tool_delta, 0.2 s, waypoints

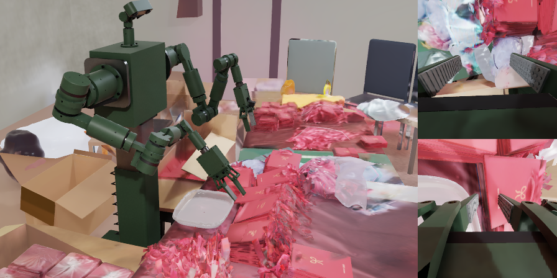R 117 859 1708, 60 76 -23, 69 -64 -34, 40. L 204 738 2167, 27 96 -11, -35 -1 -94, 85. Camera 918, 0 34 94, 100 0 0

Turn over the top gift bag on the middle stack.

R498500496486501500501
